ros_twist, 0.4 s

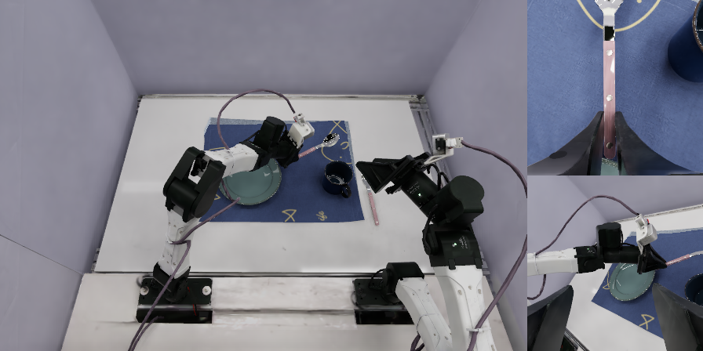R 219 -192 355, 83 55 4, 47 -68 -57, 84. L 425 -50 76, 41 -72 -57, -87 -49 -1, 12. Camera -178 53 960, 51 0 -86, 0 -100 0

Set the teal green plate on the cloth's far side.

right_twist: {linear: {x: 0.008, y: 0.087, z: -0.107}, angular: {x: 0.23, y: 0.29, z: -0.11}}
right_gripper: {position: 0.030}
left_twist: {linear: {x: 0.019, y: 0.077, z: 0.035}, angular: {x: 0.08, y: 0.03, z: -0.12}}
left_gripper: {position: 0.000}
